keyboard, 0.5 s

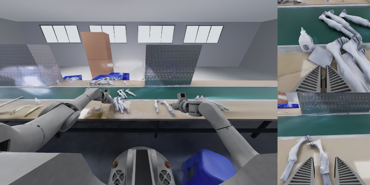R 322 475 659, 3 55 84, 100 0 -4, 54. L -305 553 811, 2 70 72, 100 0 -4, 11. Base. Camera 583, 0 46 89, 100 0 0

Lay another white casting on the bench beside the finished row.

L> f12 w4 z2
